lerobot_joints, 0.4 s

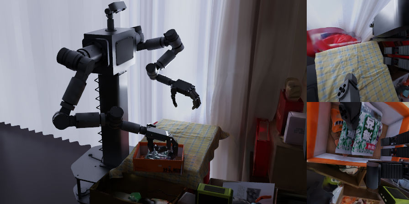R joints -107 61 -120 116 139 21 49, 425 -327 79, -8 4 -100, -98 18 9, 79, tips -59 -48 147, -81 -137 145, -58 -158 143, -6 -90 64. L joints -15 102 -150 119 -23 -103 61, 416 177 162, -11 -2 -99, 97 24 -11, 96, tips -59 61 142, -81 168 130, -59 194 128, -11 105 32. Camera 907 -1738 897, -32 88 -34, 94 35 0
{"right_j1.pos": -107.5, "right_j2.pos": 61.5, "right_j3.pos": -119.8, "right_j4.pos": 116.0, "right_j5.pos": 138.7, "right_j6.pos": 20.9, "right_j7.pos": 49.1, "right_grip.pos": 63, "right_thumb_x.pos": -58.7, "right_thumb_y.pos": -48.1, "right_thumb_z.pos": 146.6, "right_index_x.pos": -81.5, "right_index_y.pos": -137.4, "right_index_z.pos": 145.1, "right_middle_x.pos": -58.1, "right_middle_y.pos": -157.6, "right_middle_z.pos": 143.0, "right_ring_x.pos": -5.6, "right_ring_y.pos": -89.9, "right_ring_z.pos": 63.6, "left_j1.pos": -14.8, "left_j2.pos": 102.0, "left_j3.pos": -150.5, "left_j4.pos": 118.7, "left_j5.pos": -23.4, "left_j6.pos": -103.3, "left_j7.pos": 61.4, "left_grip.pos": 75, "left_thumb_x.pos": -58.9, "left_thumb_y.pos": 61.2, "left_thumb_z.pos": 141.9, "left_index_x.pos": -80.6, "left_index_y.pos": 168.3, "left_index_z.pos": 130.4, "left_middle_x.pos": -59.0, "left_middle_y.pos": 194.5, "left_middle_z.pos": 128.1, "left_ring_x.pos": -11.3, "left_ring_y.pos": 105.1, "left_ring_z.pos": 32.1}

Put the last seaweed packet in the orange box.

{"right_j1.pos": -106.8, "right_j2.pos": 57.4, "right_j3.pos": -121.4, "right_j4.pos": 121.9, "right_j5.pos": 142.5, "right_j6.pos": 26.1, "right_j7.pos": 47.9, "right_grip.pos": 66, "right_thumb_x.pos": -58.7, "right_thumb_y.pos": -48.3, "right_thumb_z.pos": 146.5, "right_index_x.pos": -81.3, "right_index_y.pos": -137.1, "right_index_z.pos": 145.0, "right_middle_x.pos": -57.8, "right_middle_y.pos": -157.2, "right_middle_z.pos": 142.9, "right_ring_x.pos": -5.6, "right_ring_y.pos": -90.0, "right_ring_z.pos": 63.9, "left_j1.pos": -14.8, "left_j2.pos": 102.0, "left_j3.pos": -150.5, "left_j4.pos": 118.7, "left_j5.pos": -23.4, "left_j6.pos": -103.3, "left_j7.pos": 61.4, "left_grip.pos": 76, "left_thumb_x.pos": -58.7, "left_thumb_y.pos": 61.8, "left_thumb_z.pos": 141.6, "left_index_x.pos": -80.5, "left_index_y.pos": 168.1, "left_index_z.pos": 130.4, "left_middle_x.pos": -58.8, "left_middle_y.pos": 194.2, "left_middle_z.pos": 128.2, "left_ring_x.pos": -11.3, "left_ring_y.pos": 105.1, "left_ring_z.pos": 32.2}
